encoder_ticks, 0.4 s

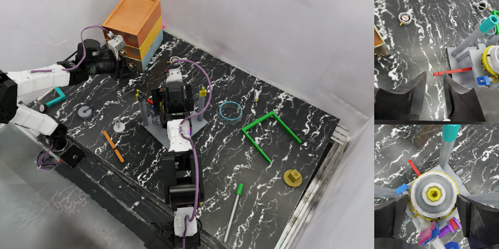R joints 43 97 65 0 -4 -1, 350 27 155, 59 62 -52, 72 -69 -1, 85. L joints -2 69 38 6 20 -9, 358 228 174, 84 -38 -39, -29 -92 28, 30. Camera -167 -423 1105, 42 31 -85, 60 -80 1
2536,3152,2792,2051,2004,2033,85,2024,2828,2480,2117,2275,1948,30

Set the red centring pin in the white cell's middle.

2531,3091,2815,1987,1999,2032,85,2024,2828,2480,2117,2275,1948,30
